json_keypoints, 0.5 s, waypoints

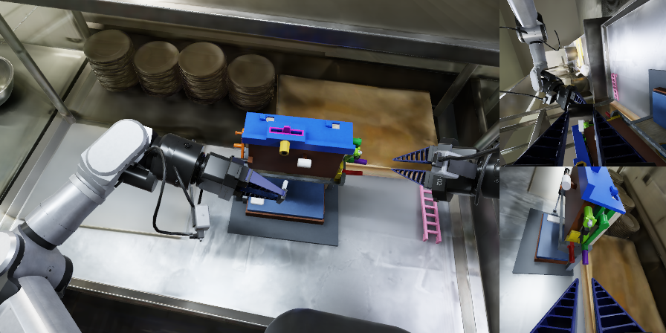R 524 -181 222, 27 81 -53, 89 0 45, 19. L 383 56 267, -12 -96 -23, 15 22 -96, 33. Camera 95 54 851, 50 10 -86, 19 -98 0
{"right": {"points": [491.9, -277.7, 285.7, 506.2, -180.8, 213.6, 541.4, -180.9, 231.2]}, "left": {"points": [397.1, 172.1, 295.3, 386.8, 62.1, 241.6, 378.7, 50.6, 292.8]}}

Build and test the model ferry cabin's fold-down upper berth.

{"right": {"points": [491.9, -277.0, 286.3, 506.4, -180.7, 213.6, 541.2, -180.8, 230.7]}, "left": {"points": [426.2, 183.4, 283.0, 426.9, 63.3, 273.4, 426.7, 63.4, 293.4]}}
